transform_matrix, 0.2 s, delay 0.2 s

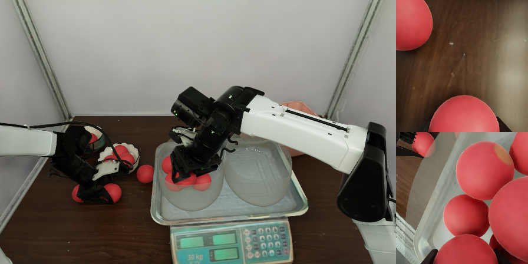R 250 43 176, 6 41 -91, 53 -78 -32, 53. L 309 273 29, 5 -49 -87, -99 -13 1, 57. Camera -162 14 657, 77 -1 -64, -1 -100 0
right matrix: 0.844 0.533 0.057 0.250 0.465 -0.782 0.414 0.043 0.265 -0.323 -0.909 0.176; gripper: 0.053
left matrix: 0.118 -0.992 0.051 0.309 -0.861 -0.128 -0.492 0.273 0.494 0.014 -0.869 0.029; gripper: 0.057

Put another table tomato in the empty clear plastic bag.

right matrix: 0.840 0.538 0.073 0.261 0.459 -0.776 0.433 0.041 0.289 -0.330 -0.899 0.203; gripper: 0.066
left matrix: 0.102 -0.990 0.098 0.299 -0.778 -0.141 -0.612 0.269 0.620 -0.014 -0.785 0.101; gripper: 0.054
